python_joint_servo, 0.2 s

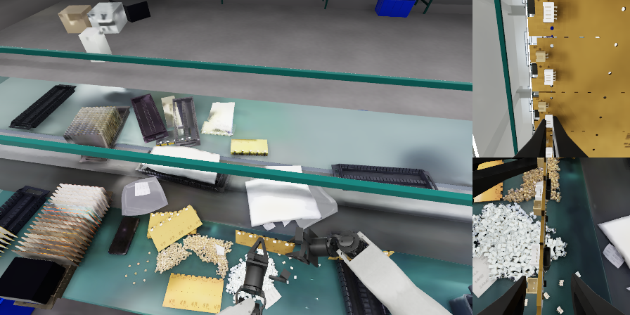R joints 2 -33 26 88 3 -6 52, 450 -121 143, 18 75 -64, 97 -23 1, 40. L joints -7 19 -47 -85 -68 30 -26, 458 -20 190, 97 -25 -1, -1 0 -100, 6. Torso joints -65. Base. Camera 158 60 965, 66 0 -76, 0 -100 0
right.servo_j([0.029, -0.572, 0.458, 1.530, 0.045, -0.113, 0.901])
right.gripper.move(0.040)
left.servo_j([-0.115, 0.326, -0.824, -1.483, -1.190, 0.515, -0.456])
left.gripper.move(0.006)
torso.move(-0.065)
base.move(0.000, 0.000, 0.000)

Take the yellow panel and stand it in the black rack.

right.servo_j([0.025, -0.565, 0.462, 1.524, 0.048, -0.113, 0.898])
right.gripper.move(0.041)
left.servo_j([-0.114, 0.325, -0.824, -1.480, -1.191, 0.515, -0.456])
left.gripper.move(0.000)
